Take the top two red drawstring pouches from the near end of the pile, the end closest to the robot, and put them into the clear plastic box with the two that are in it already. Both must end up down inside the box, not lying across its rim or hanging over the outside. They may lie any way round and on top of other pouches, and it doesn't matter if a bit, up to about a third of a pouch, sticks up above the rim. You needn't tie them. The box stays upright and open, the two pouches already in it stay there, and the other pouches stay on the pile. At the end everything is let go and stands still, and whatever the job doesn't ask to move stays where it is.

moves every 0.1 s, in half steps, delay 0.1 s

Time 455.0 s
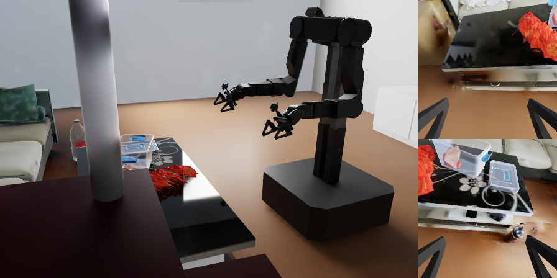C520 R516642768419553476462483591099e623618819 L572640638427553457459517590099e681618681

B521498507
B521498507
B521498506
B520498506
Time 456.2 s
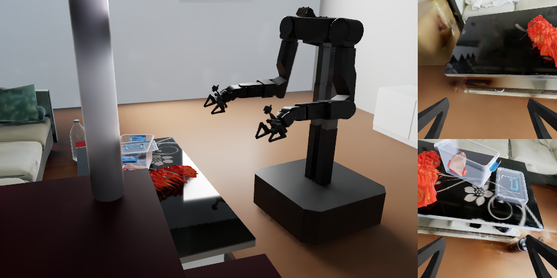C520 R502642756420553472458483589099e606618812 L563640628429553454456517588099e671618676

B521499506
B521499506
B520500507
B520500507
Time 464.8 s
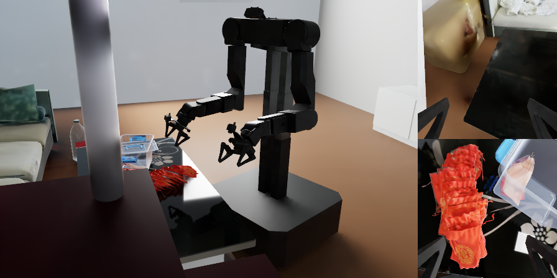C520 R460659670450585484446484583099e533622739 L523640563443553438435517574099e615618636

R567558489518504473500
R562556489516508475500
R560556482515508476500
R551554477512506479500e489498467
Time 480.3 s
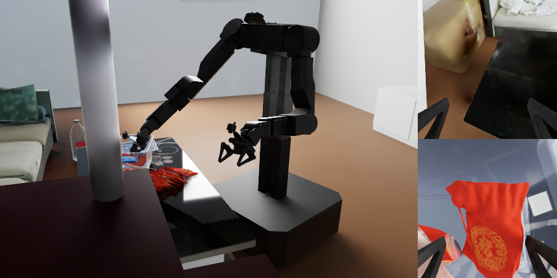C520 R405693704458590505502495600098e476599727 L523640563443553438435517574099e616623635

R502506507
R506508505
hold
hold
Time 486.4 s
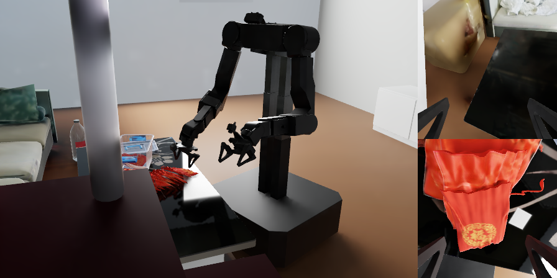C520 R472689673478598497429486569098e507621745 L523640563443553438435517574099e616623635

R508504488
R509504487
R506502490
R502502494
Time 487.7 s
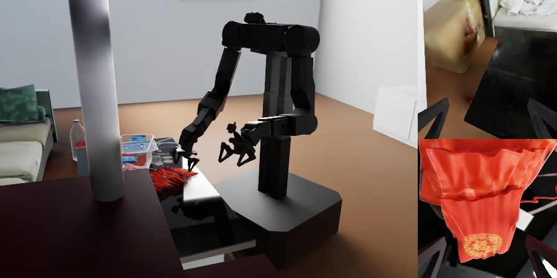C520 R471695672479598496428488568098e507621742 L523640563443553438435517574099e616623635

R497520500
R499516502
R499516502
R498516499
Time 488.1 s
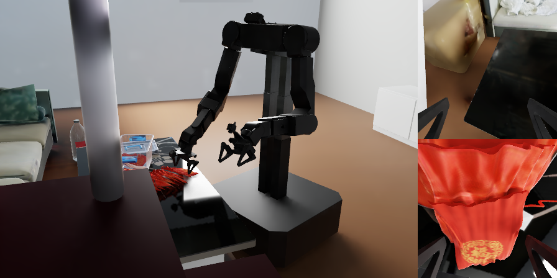C520 R471698672479598496428487568098e506621741 L523640563443553438435517574099e616623635

R501512498500500500478
R503508500500500500478
R500506503502500501487
R499506507503500500493
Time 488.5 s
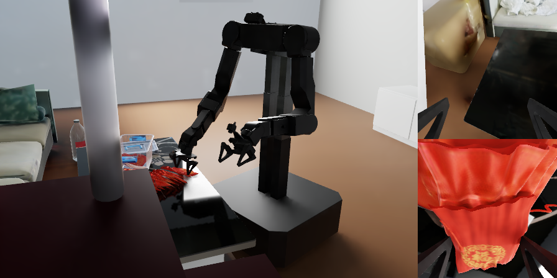C520 R471699671479598495428488568084e507621740 L523640563443553438435517574099e616623635

R499506507503500500493
R498504506502500501493
R498504506
R499504504
R499504504
R499504504
R499504504
R500504503
R500504503
R500504503
R502504501
R502504501
R502504501
R500504503
R502504501
R500504503
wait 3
R498480499
R497456500
R477426502
R463414510495500503490
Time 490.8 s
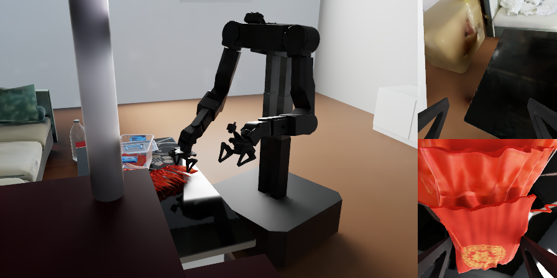C520 R470694672480598498428487568084e506620741 L523640563443553438435517574099e616623635

R443406520492510506490
R432402524489522509504
R424402525488528511500
R424404525488530511490
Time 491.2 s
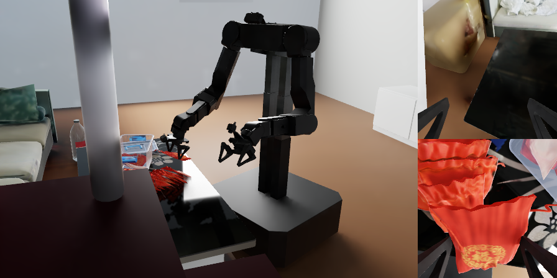C520 R460678677477597498437486576084e501618748 L523640563443553438435517574099e616623635

R418408525488532514490
R412408520489532517504
R419418515490530515500
R429432513488526514500
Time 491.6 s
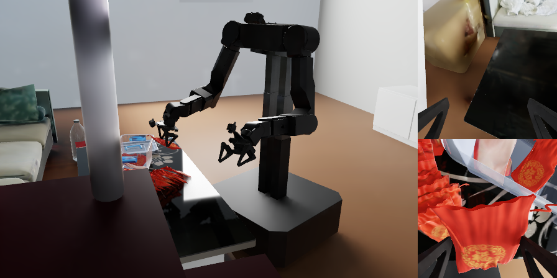C520 R446663684471596501457486589084e498615751 L523640563443553438435517574099e616623635

R436442514491522511490
R436446519492522509490
R429444519492524512504
R428450523492524512500e460476500
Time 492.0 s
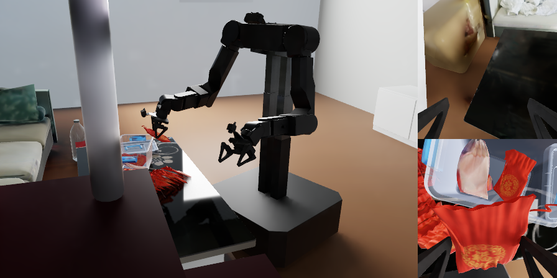C520 R435654688465594502474488596083e494613750 L523640563443553438435517574099e616623635

R430460524492522509500e459474502
R426466532498520509490
R429476529498520506490
R431480525495518506504
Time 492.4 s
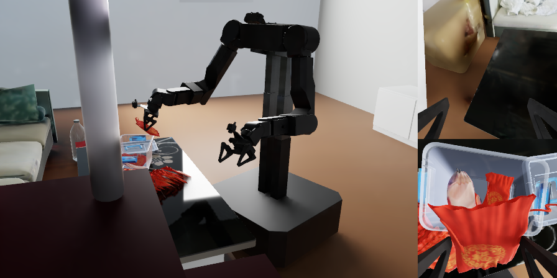C520 R423647693460592505489490599083e488609750 L523640563443553438435517574099e616623635

R451488521496512505500
R458496522497510503500
R460502516496510502500
R457500516496510502490e476484498
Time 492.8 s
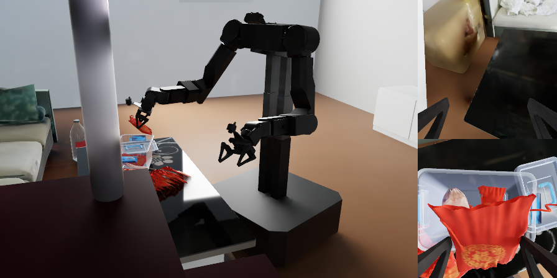C520 R414646697458591506498492600083e485607749 L523640563443553438435517574099e616623635

R464496511497508503490e476484498
R467498514502504504504
R476504506
R482506506
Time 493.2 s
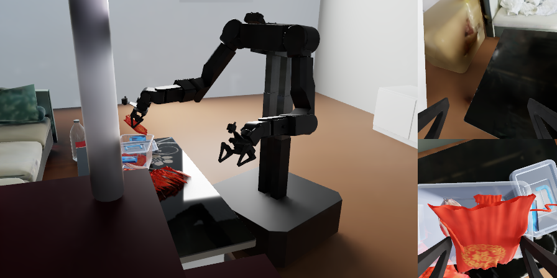C520 R408646700457590507502493600083e482605748 L523640563443553438435517574099e616623635

R482502503
R480500504
R478498505
R480498504
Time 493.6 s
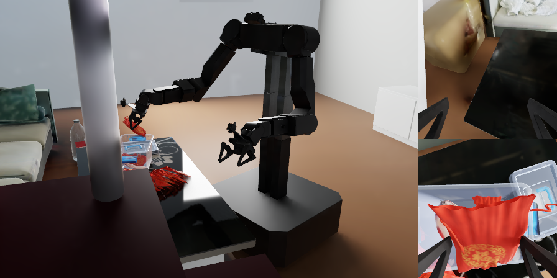C520 R407648701458590507502493600083e482605748 L523640563443553438435517574099e616623635

R486496504
R489494501
R490492499
R490492499497500500490
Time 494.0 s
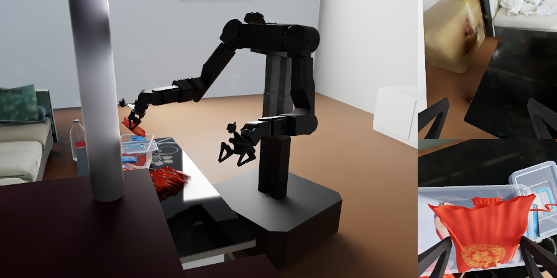C520 R406649701458590508502492600083e481604748 L523640563443553438435517574099e616623635

R490490499497500500504
R489490501
R492492501
hold
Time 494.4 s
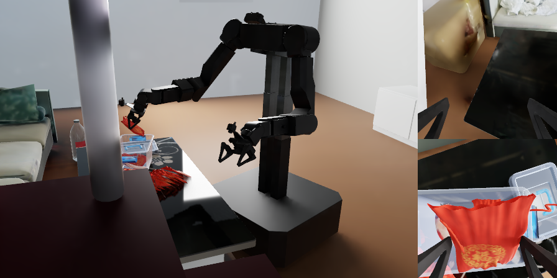C520 R404648701458590507502493600083e481604748 L523640563443553438435517574099e616623635

hold
hold
R504522501
R507540504
R512566505
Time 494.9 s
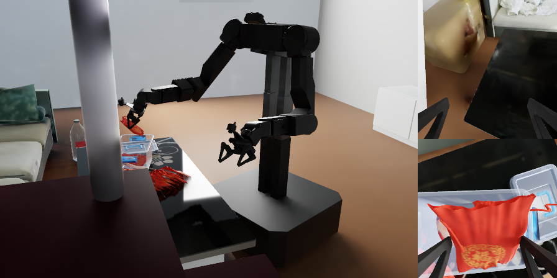C520 R403648701456590506502494600083e481604748 L523640563443553438435517574099e616623635

R518584500501498496500
R528598495502498491500
R531602495502498491500
R528600498502500491500
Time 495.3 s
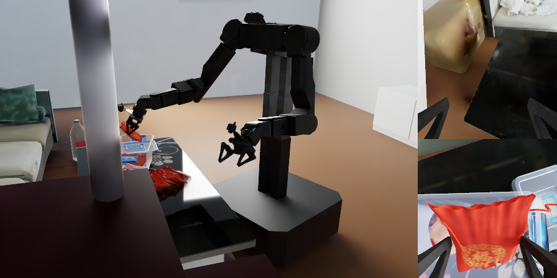C520 R402658702454589506501494600083e482605745 L523640563443553438435517574099e616623635

R527596499502502491500
R525592495501502493500
R519586490500500494500
R514554486
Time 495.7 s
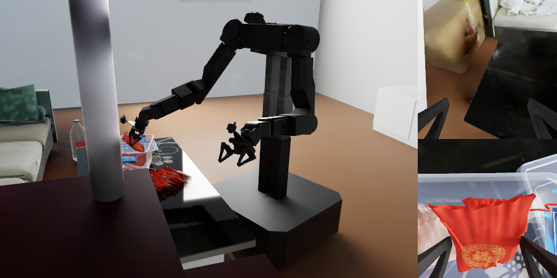C520 R403674704455589507501493600083e484607742 L523640563443553438435517574099e616623635

R515546489500500494500
R512546486
R519552484
R521542481500500494500
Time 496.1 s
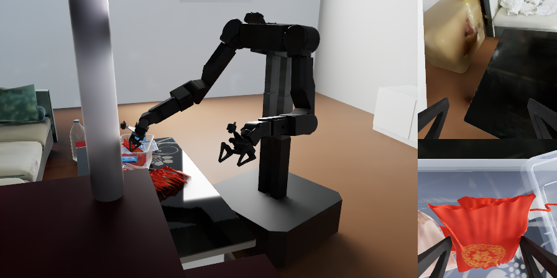C520 R403681704455589507501493600083e482606738 L523640563443553438435517574099e616623635

R519536484
R514532483
R514530483
R517528480
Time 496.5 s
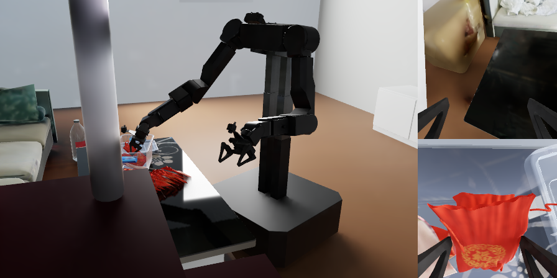C520 R403685704456589507501492600083e481605735 L523640563443553438435517574099e616623635

R517530480
R516528482
R517524483500500494517
R517520483498500496517
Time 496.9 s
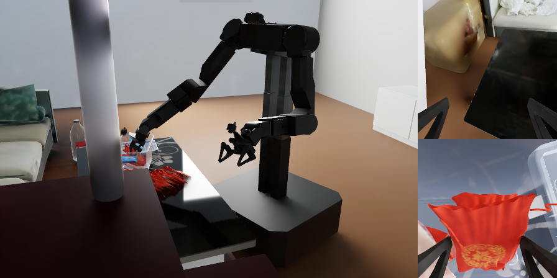C520 R403689704456590507501492600085e479603732 L523640563443553438435517574099e616623635

R517518480498498496512
R515514479
R514510478
R512508476
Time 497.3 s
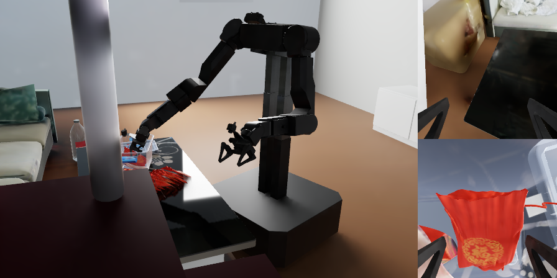C520 R404690705458590508502492600098e479602731 L523640563443553438435517574099e616623635

R512510479
R510508482
R504506493
hold
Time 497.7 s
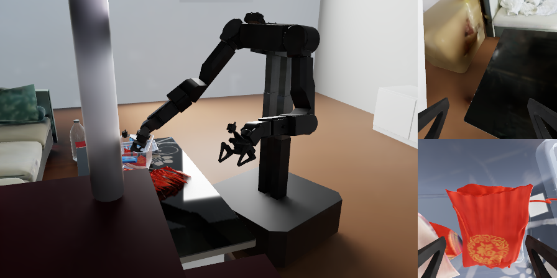C520 R405691702458591506501493600098e479603730 L523640563443553438435517574099e616623635

R500476500
R501450498
R488408495497496510500
R486384514499498510500
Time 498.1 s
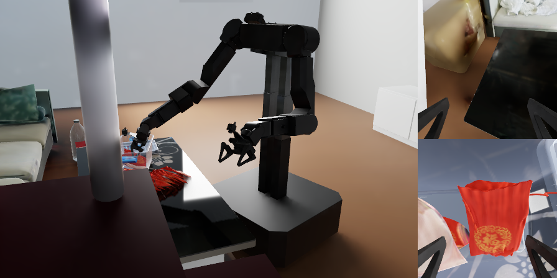C520 R408685700462592506502494600098e482605733 L523640563443553438435517574099e616623635

R481362516500496513500
R490358505500494513500
R521372500499494510500
R546388505501494508500
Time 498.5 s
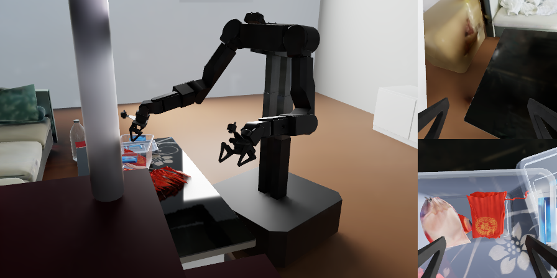C520 R408661701461592507503494600098e484607745 L523640563443553437435517574099e616623635

R553424509500494506500
R549448507500494506500
R528474508500496506500
R511492509502496504500
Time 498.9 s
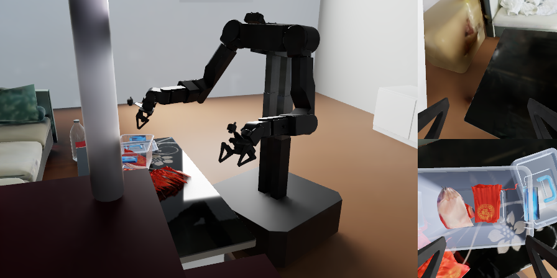C520 R417646700459591505502495600098e486607752 L523640563443553437435517574099e616623635

R503504515
R501504517
R501504517
R501504517
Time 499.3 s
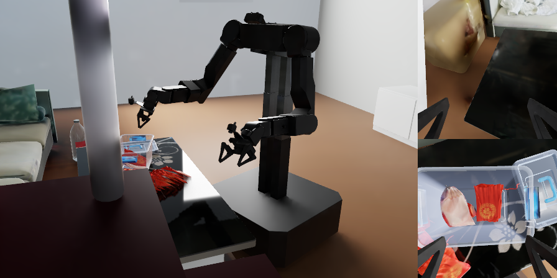C520 R417645700458591505501495600098e487608753 L523640563443553437435517574099e616623635

R501506514
R502506507
R502504501
hold
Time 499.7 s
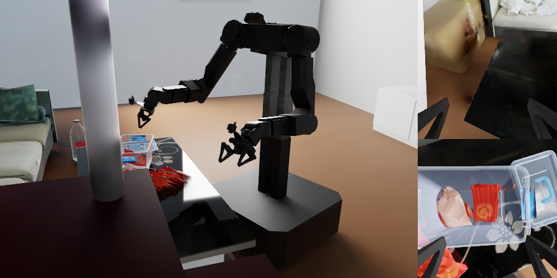C520 R418646701458591506501494600098e487607754 L523640563443553437435517574099e616623635

hold
hold
R500504503
hold
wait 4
